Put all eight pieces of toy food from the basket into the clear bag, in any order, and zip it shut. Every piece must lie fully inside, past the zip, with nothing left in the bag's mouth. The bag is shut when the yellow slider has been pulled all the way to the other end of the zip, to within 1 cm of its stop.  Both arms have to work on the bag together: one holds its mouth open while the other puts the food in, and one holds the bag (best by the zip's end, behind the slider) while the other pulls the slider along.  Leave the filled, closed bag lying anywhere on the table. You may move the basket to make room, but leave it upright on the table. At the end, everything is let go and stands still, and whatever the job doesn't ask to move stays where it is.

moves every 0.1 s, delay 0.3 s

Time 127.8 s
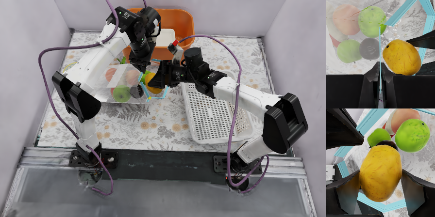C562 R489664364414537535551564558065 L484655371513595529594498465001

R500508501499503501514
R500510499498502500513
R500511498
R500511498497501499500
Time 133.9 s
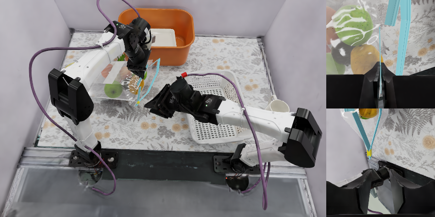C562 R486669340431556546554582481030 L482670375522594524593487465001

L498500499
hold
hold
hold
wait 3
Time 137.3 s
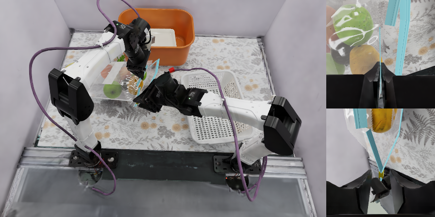C562 R475670347432556547554582481029 L481670375522595523593487465001

R506497500499500499494
R506497500
R506497499
R506497500
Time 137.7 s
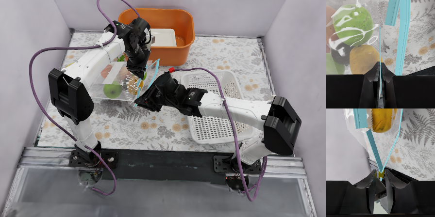C562 R475670347432556547554582481014 L481670375522595523593487465001

R505497499500499500485 L503502500
R504496499500499500485 L505505499
R503497499500499500492 L507507498
R502497499500499501493 L508509497
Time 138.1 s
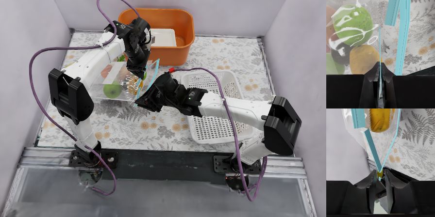C562 R476670346433557546555581480011 L481670375522595523593487465001

R501497499500499501493 L509511497
R500497499 L509513497
R499497500 L508512498
R499497501 L508512498
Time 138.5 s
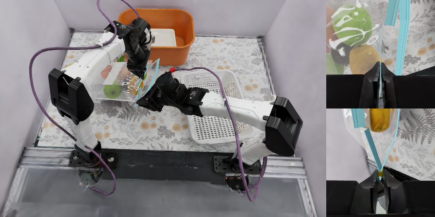C562 R476670346433558546556580480008 L482670375522595523593487466001

R500497505 L507510499
R501496510 L506509499
R502496513 L505508499
R502496515 L505508498501503501499
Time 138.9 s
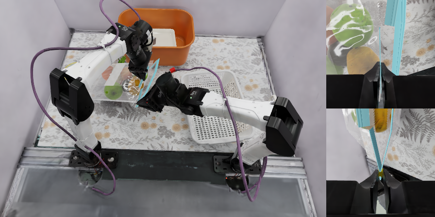C562 R477670346433559545557580480008 L483672374522595523594486467001

R501496515 L504508498501503501499
R500496514501502502493 L504508497500504501500
R499495515502502502493 L502507497500504501500
R498494517502503503493 L499505497500503502500
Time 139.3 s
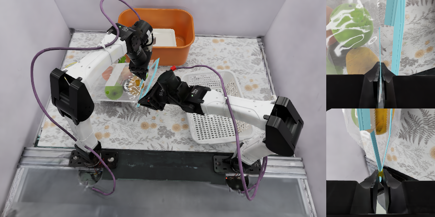C562 R478671347432559544557580481008 L484672375522594524594486469001

R498494518502502503493 L498504498500503502500
R496493517503503503493 L496502497
R495492515503502503493 L495502498
R494492513503502503493 L495501498
